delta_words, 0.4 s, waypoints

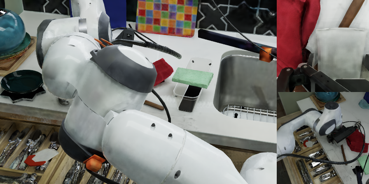R -99 741 1141, 12 98 16, -15 17 -97, 88. Camera 749, 0 55 84, 100 0 0

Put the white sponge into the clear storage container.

R left 1 up 2 near 1 tipaway 0 close 1
